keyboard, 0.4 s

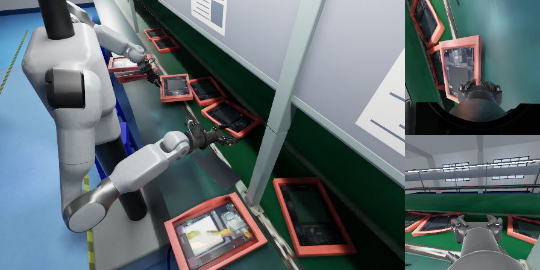R 148 647 701, 80 28 53, 55 2 -84, 89. L -291 778 1311, 38 90 20, -90 41 -14, 17. Camera 852, 0 69 72, 100 0 0

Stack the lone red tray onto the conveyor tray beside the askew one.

L> d106 w7 q6 x17
